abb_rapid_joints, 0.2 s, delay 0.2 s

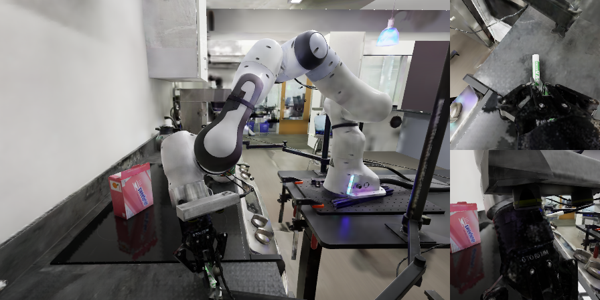R joints 14 49 19 -96 24 138 66, 519 423 22, -27 43 -86, 85 53 -1, 18. Camera 490 814 433, -1 -96 -27, -100 1 0
MoveAbsJ [14.3,49.3,19.1,-95.5,23.7,138.0,66.2], vmax, fine, tool0;
g_MoveTo 17.6;

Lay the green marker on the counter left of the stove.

MoveAbsJ [15.4,51.4,18.3,-93.5,23.5,139.1,67.4], vmax, fine, tool0;
g_MoveTo 0.0;
